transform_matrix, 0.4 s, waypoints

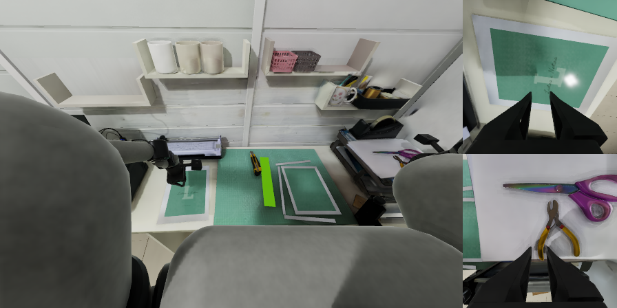R 428 -658 177, 37 0 -93, 1 -100 0, 25. L 431 277 65, 3 -8 -100, -97 -26 0, 32. Base. Camera 64 59 626, 70 -1 -72, 0 -100 1
right matrix: 0.929 0.012 0.371 0.428 0.013 -1.000 0.002 -0.658 0.371 0.003 -0.929 0.177; gripper: 0.025
left matrix: 0.254 -0.967 0.025 0.431 -0.964 -0.255 -0.077 0.277 0.081 -0.005 -0.997 0.065; gripper: 0.032
base: 0.000 0.000 0.000

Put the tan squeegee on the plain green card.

right matrix: 0.944 0.049 0.326 0.433 0.052 -0.999 -0.002 -0.632 0.325 0.019 -0.946 0.226; gripper: 0.045
left matrix: 0.253 -0.967 0.024 0.431 -0.964 -0.254 -0.077 0.277 0.081 -0.003 -0.997 0.065
